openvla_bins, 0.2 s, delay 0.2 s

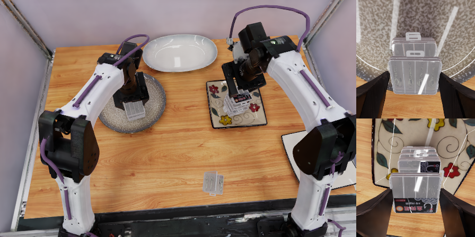R 210 -95 770, -10 13 99, 95 -28 14, 65. L -164 -54 818, -11 19 98, 96 -24 15, 66. Camera 795, 0 -40 -91

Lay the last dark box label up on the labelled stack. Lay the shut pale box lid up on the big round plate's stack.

128 128 128 128 128 128 149 128 128 128 128 128 128 149
